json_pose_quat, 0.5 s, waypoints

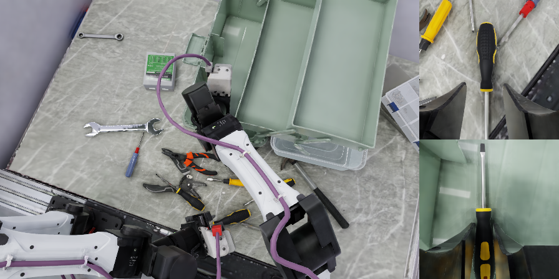R 407 68 24, 68 9 -73, 23 -97 9, 21. L 101 -27 64, 52 -65 -55, -78 -62 -1, 44. Camera 160 16 763, 20 6 -98, 33 -95 1
{"right": {"position": [0.407, 0.068, 0.024], "rotation": [0.000, 0.922, 0.126, 0.367], "gripper": 0.021}, "left": {"position": [0.101, -0.027, 0.064], "rotation": [0.204, 0.792, -0.385, 0.428], "gripper": 0.044}}

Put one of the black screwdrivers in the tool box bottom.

{"right": {"position": [0.411, 0.068, 0.029], "rotation": [0.001, 0.919, 0.123, 0.375], "gripper": 0.000}, "left": {"rotation": [0.203, 0.792, -0.386, 0.428]}}
